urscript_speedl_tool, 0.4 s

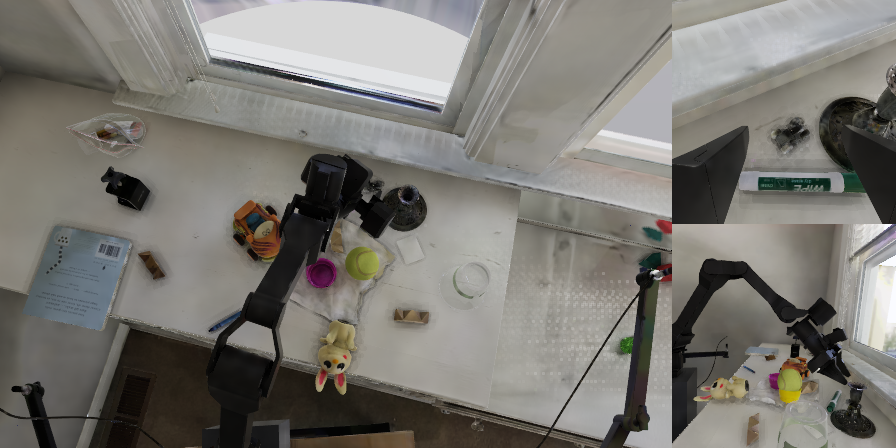R 47 997 386, 49 65 58, 76 -1 -65, 62. Camera 1072, -1 96 29, 100 1 0

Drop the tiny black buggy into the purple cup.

speedl(in_tool([-0.024, 0.000, 0.052, 0.01, 0.00, 0.00]), a=5)
rq_move(67)
